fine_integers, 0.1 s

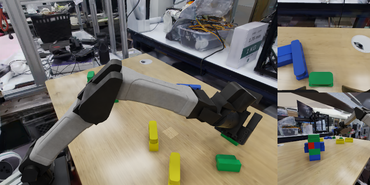R 606 -156 62, 81 13 -56, 16 -99 1, 74. Camera 161 -406 514, 34 76 -55, 90 -43 -5
60604,-15565,6196,-27086,-2284,-14298,7400

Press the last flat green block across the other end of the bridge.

61299,-15438,5197,-27250,-2196,-14154,7374
